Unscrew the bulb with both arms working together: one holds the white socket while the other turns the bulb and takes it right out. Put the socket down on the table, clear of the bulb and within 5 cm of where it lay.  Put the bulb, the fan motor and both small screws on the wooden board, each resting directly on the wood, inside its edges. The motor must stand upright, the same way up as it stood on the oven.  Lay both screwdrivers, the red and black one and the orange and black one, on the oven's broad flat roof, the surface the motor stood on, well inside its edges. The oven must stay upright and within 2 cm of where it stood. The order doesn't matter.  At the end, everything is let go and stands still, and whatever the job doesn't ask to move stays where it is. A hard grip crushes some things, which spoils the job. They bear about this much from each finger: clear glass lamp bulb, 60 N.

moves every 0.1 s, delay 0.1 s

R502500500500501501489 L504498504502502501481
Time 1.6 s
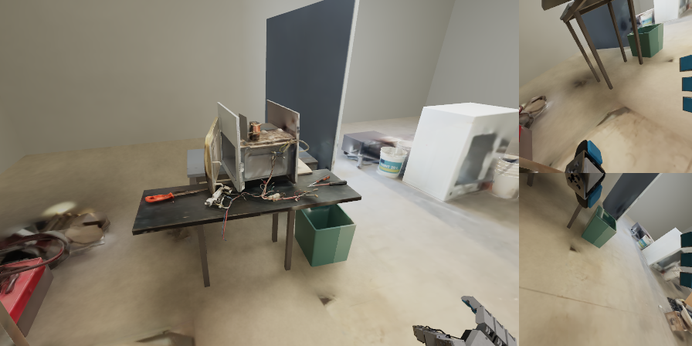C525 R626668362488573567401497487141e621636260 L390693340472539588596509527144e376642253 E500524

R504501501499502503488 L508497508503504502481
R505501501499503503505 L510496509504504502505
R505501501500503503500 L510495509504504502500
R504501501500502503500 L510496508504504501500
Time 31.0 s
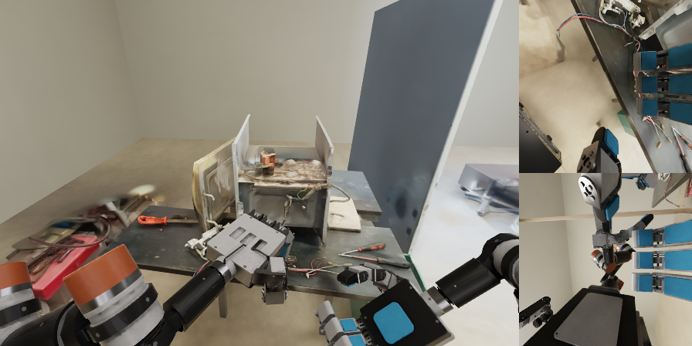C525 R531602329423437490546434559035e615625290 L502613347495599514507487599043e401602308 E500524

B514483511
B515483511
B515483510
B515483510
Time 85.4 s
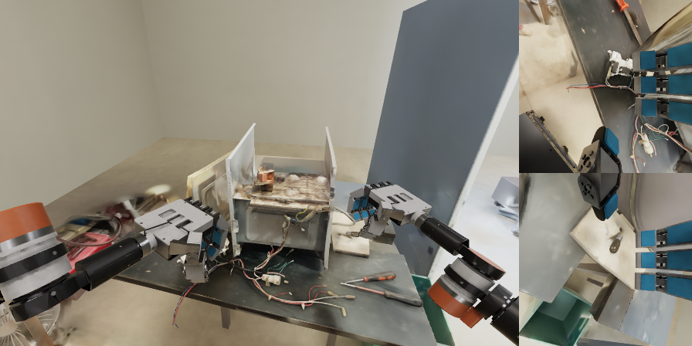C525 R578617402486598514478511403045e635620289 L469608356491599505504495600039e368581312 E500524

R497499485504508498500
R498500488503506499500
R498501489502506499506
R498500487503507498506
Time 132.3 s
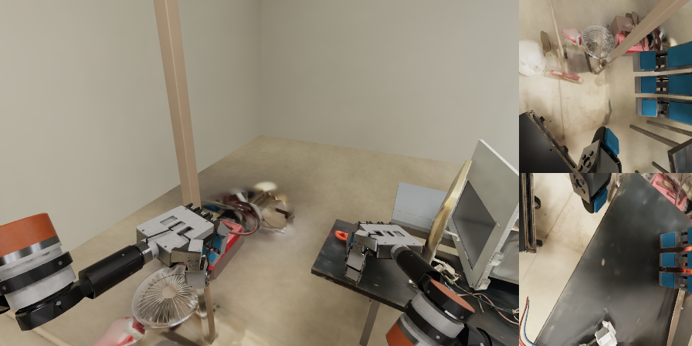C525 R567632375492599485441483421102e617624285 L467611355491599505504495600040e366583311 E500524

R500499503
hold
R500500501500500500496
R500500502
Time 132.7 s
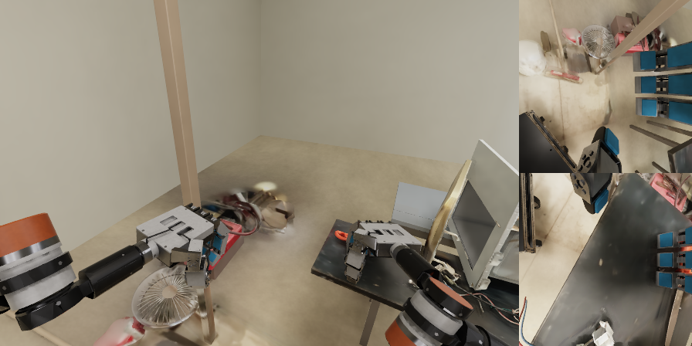C525 R567632376492599485441483421100e616623286 L467611355491599505504495600040e366583311 E500524

R500499503
R500499503
hold
hold
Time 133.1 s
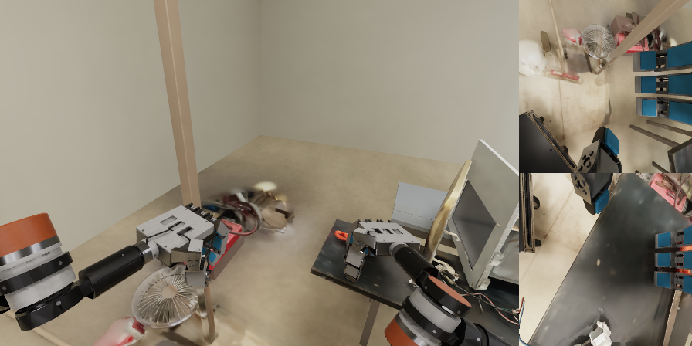C525 R567631377492599485441483421095e616623286 L467611355491599505504495600040e366583311 E500524

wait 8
R500495499
R500489498
R500488494
R500490490
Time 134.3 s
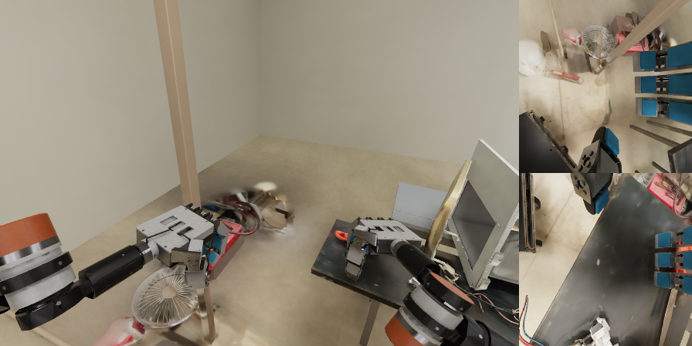C525 R567629376492599485441483421095e616622287 L467611355491599505504495600040e366583311 E500524

R499492492
R497497494500499500511
R495500495500498500511
R495502495500498500520
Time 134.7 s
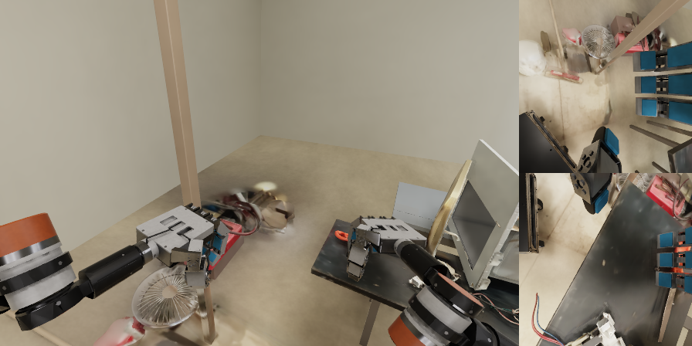C525 R566626373492599485442483421101e616622287 L467611355491599505504495600040e366583311 E500524

R495502495500498500516
R494503495500498500521
R494503495500498500515
R495504496500498500516
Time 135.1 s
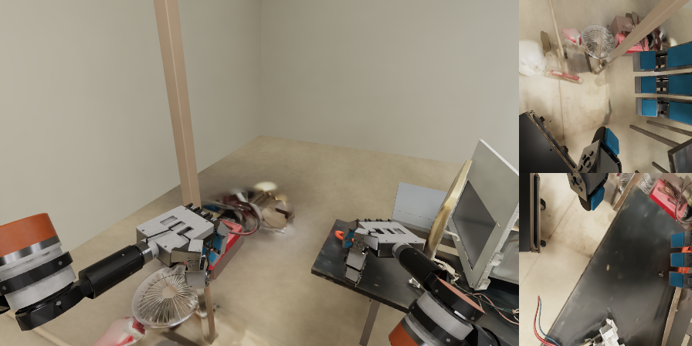C525 R564627371492599485444483419128e616623286 L467611355491599505504495600040e366583311 E500524

R496505497500498500511
R498508499500499500506
R499511501
R500510501e505500499
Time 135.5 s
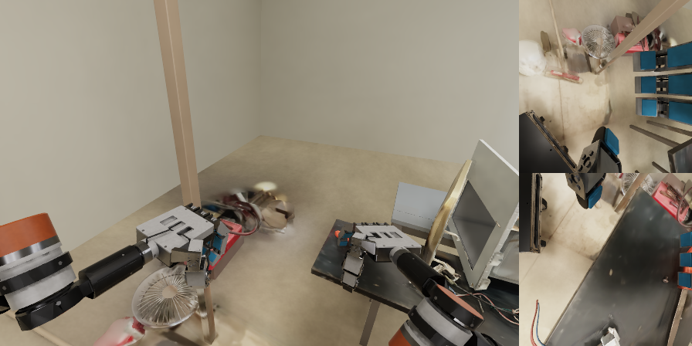C525 R562630370492599485446483418140e616625285 L467611355491599505504495600040e366583311 E500524

R501508500e505500499
R501507500
R500508499
R500505496
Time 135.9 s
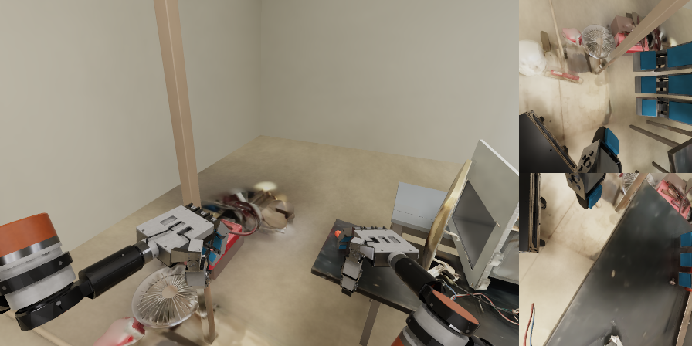C525 R562633370493599485446483418140e617625283 L467611355491599505504495600040e366583311 E500524

R501502493
R501500492
R500500492
R500500495
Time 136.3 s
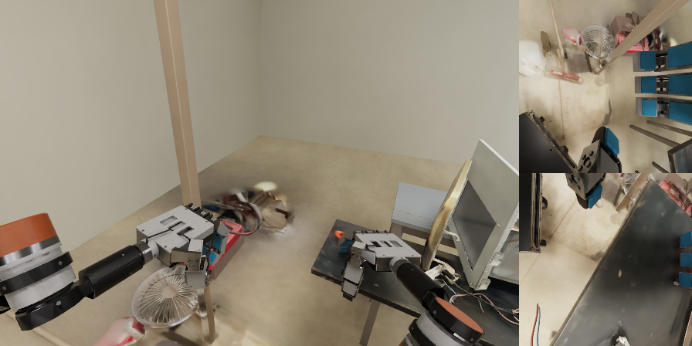C525 R562634367493599485446483418140e618627282 L467611355491599505504495600040e366583311 E500524

R500500496
R500500494
R500501495
R500495499
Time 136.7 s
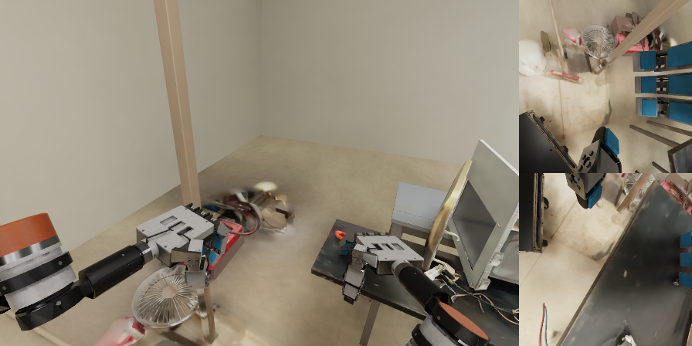C525 R562634365493599485446483418140e618627281 L467611355491599505504495600040e366583311 E500524

R500489501
R501491501500502500500
R502497500
R502499500500502500500
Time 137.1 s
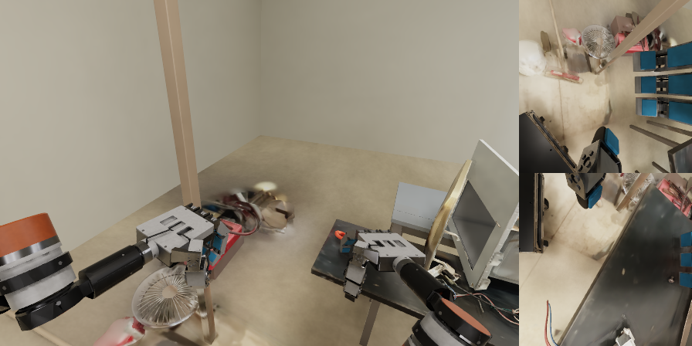C525 R563632365493599485445483419140e617626282 L467611355491599505504495600040e366583311 E500524

R502499500500503500500
R502499499
R502499499500502500500
R502499500
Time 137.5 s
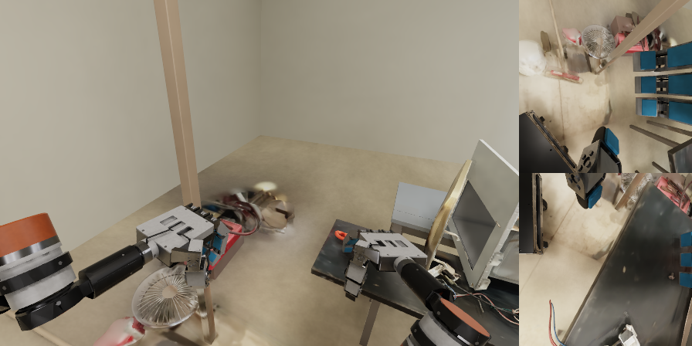C525 R564631365492599485442483420140e616626282 L467611355491599505504495600040e366583311 E500524

R502499500500502500500
R502499499500503500500
R502499499500503500500
R502499500
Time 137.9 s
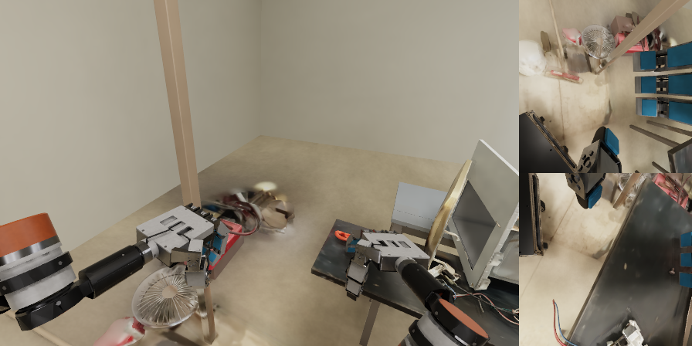C525 R565631365491599485439483423140e615626282 L467611355491599505504495600040e366583311 E500524

R501499500500502500500
hold
hold
hold
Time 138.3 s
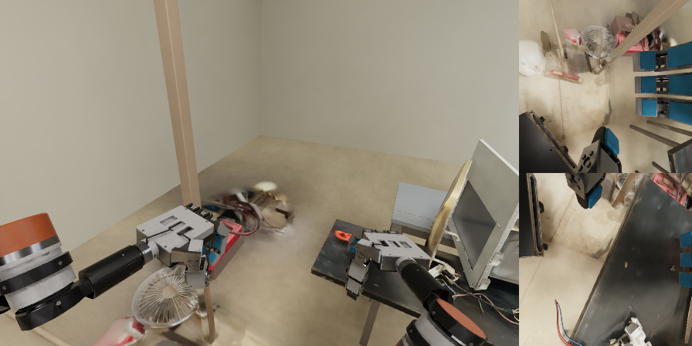C525 R565631365491598485437483424140e614626283 L467611355491599505504495600040e366583311 E500524

hold
R499503498500502499500
R497506496500504499500
R497506497
R498505498
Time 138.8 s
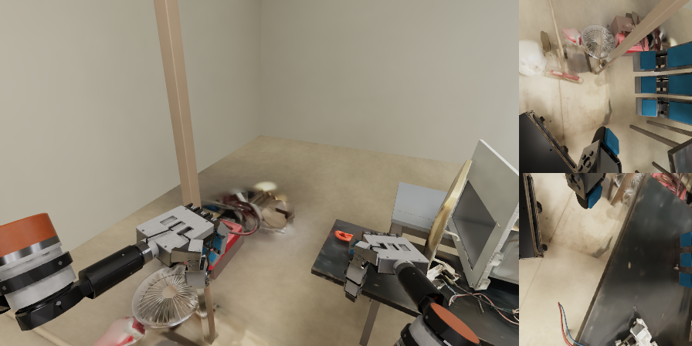C525 R565632364491599486434484426140e612627282 L467611355491599505504495600040e366583311 E500524

R500504499
R500504500
R500502500500501500495
R500501500500501500495e504497503
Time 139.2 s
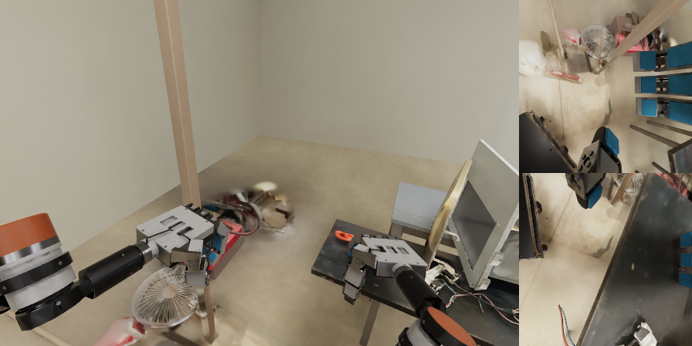C525 R564634364491599486434484427140e612627281 L467611355491599505504495600040e366583311 E500524

Re504497503
hold
hold
hold
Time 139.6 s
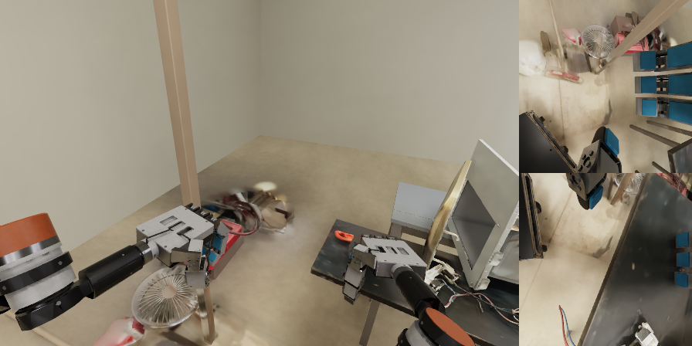C525 R564634364491599486434484427134e613627282 L467611355491599505504495600040e366583311 E500524

R501499502500500500496
R501498504
R501497506500500500495
R501497507
R501498507500500500496
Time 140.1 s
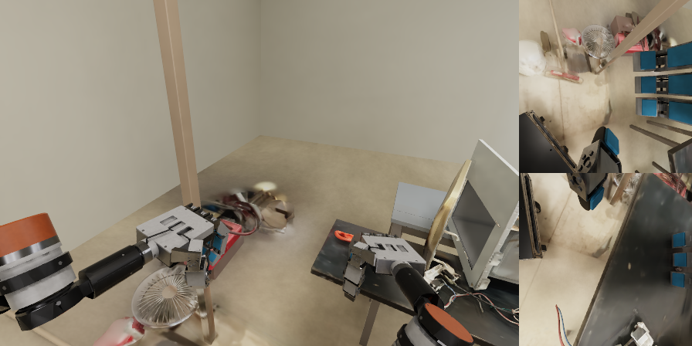C525 R564633366491599486434483427127e613626283 L467611355491599505504495600040e366583311 E500524

R501498507
R501497507500500500496
R501497507
R501498506
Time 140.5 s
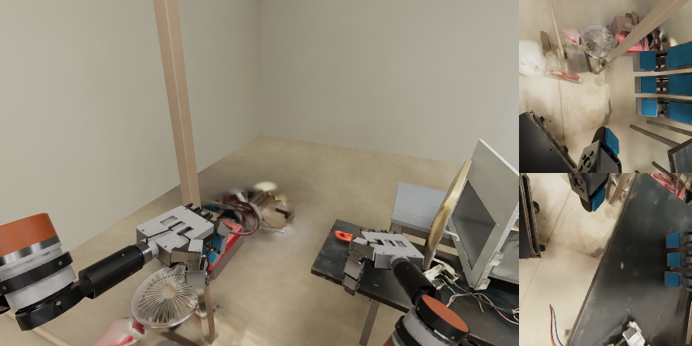C525 R565633368491599486434483427115e613624285 L467611355491599505504495600040e366583311 E500524

R501498506e505494506
R501498507500500500495e505493507
R502498507500500500495
R501498507500500500495
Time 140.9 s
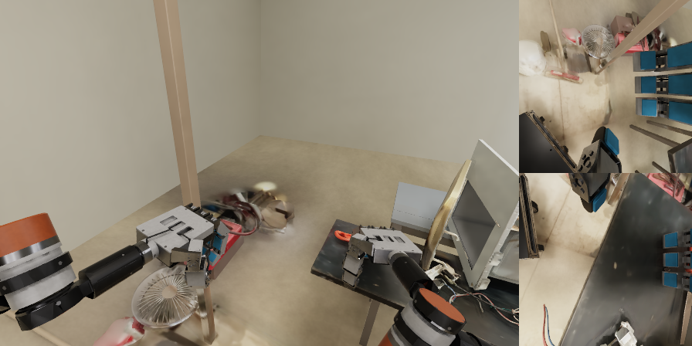C525 R565632371491599485434483427109e614622287 L467611355491599505504495600040e366583311 E500524

R501498507500500500495
R501499506500500500495
R501499506
R501499507500500500495
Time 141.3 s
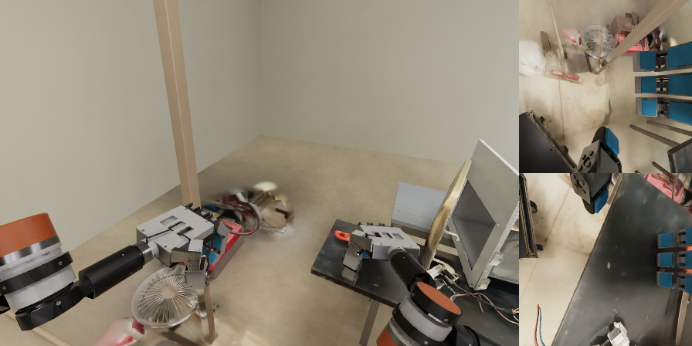C525 R566632374491599485434483427099e615621288 L467611355491599505504495600040e366583311 E500524

R501499507500500500495
R501499507500500500496
R501500506
R501500506501500500496
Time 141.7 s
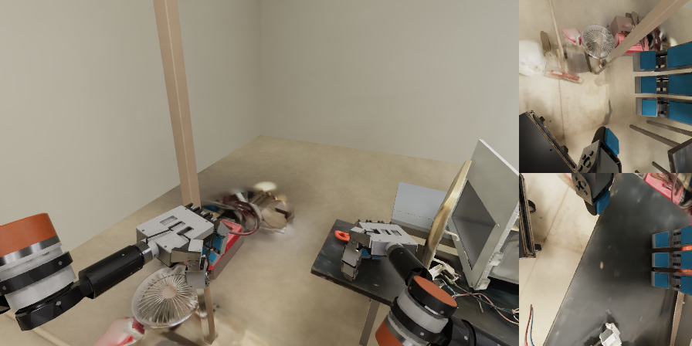C525 R566632377491599485434483427086e615620289 L467611355491599505504495600040e366583311 E500524

R501500506
R501500506500500500495
R501500506
R501500506500500500496
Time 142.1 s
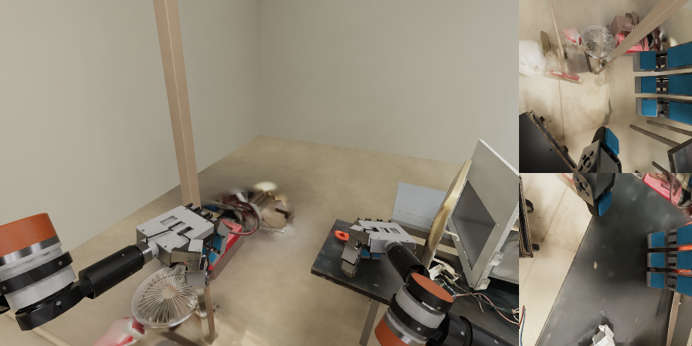C525 R567632379491599486434484427075e615619290 L467611355491599505504495600040e366583311 E500524

R501500506
R501501506
R501501506
R500501505500500500495
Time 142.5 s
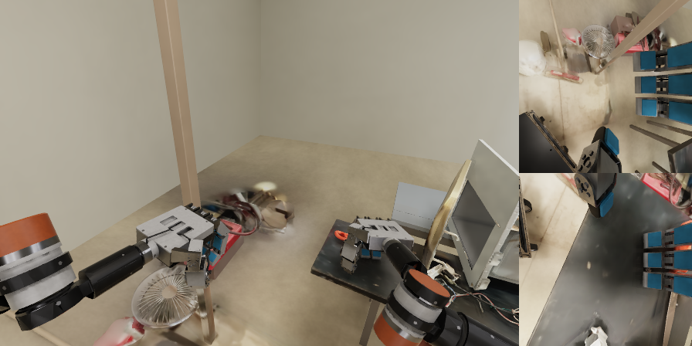C525 R567632382491599486434483427068e615619291 L467611355491599505504495600040e366583311 E500524

R500501505500500500495
R500500503
R501500503500500500495
R501501504500500501495
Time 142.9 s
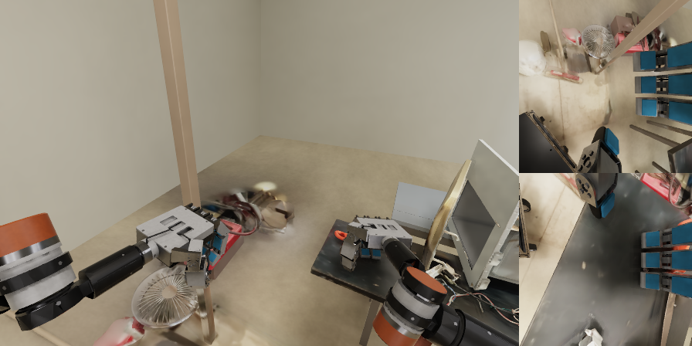C525 R568633384491599486434483427060e615618291 L467611355491599505504495600040e366583311 E500524

R500501504
R500501503500500500496
R501501503
R501501502
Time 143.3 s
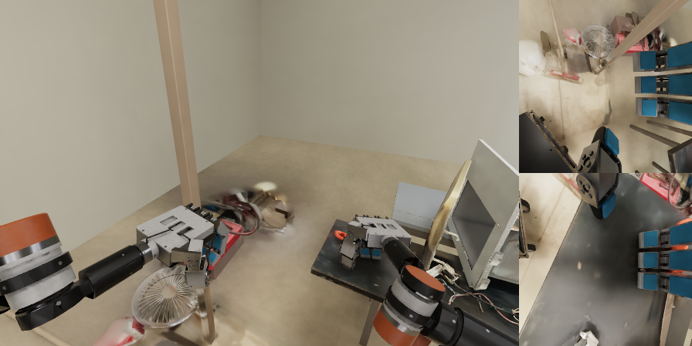C525 R568633385491599486434483427051e615618291 L467611355491599505504495600040e366583311 E500524

R500500502
hold
hold
hold
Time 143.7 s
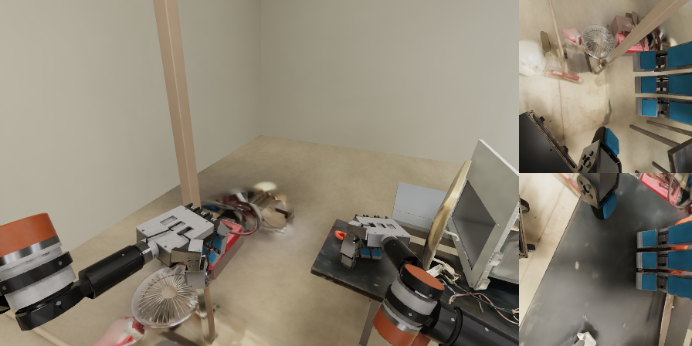C525 R568634386491599486434483427048e615617292 L467611355491599505504495600040e366583311 E500524

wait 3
R500498500
R500495500
R500492500
R500495501
R500498501
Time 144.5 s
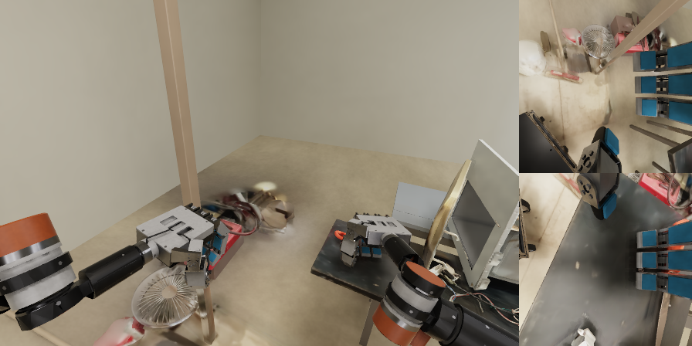C525 R568632386491599485434483427048e615617292 L467611355491599505504495600040e366583311 E500524

hold
hold
R500496499
R500493499
R500492499500500500496
